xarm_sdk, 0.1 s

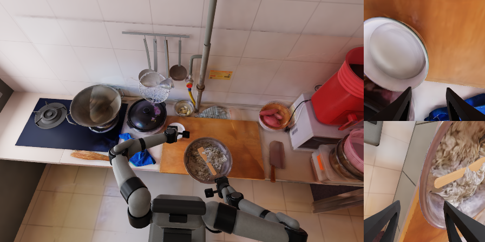R 192 -226 142, 44 16 -88, 83 30 47, 56. L 476 67 141, 18 1 -98, -98 2 -18, 42. Camera -82 -4 1343, 49 1 -87, 5 -100 2
right.set_servo_cartesian([191.6, -225.7, 141.8, 152.2, 0.1, 110.1])
right.set_gripper_position(528)
left.set_servo_cartesian([475.9, 66.6, 140.6, -169.9, 0.7, -90.9])
left.set_gripper_position(398)

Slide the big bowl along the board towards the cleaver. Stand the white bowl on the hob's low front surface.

right.set_servo_cartesian([191.6, -225.6, 141.9, 152.2, 0.1, 110.1])
right.set_gripper_position(524)
left.set_servo_cartesian([476.3, 59.4, 140.6, -170.3, 0.5, -90.8])
left.set_gripper_position(401)
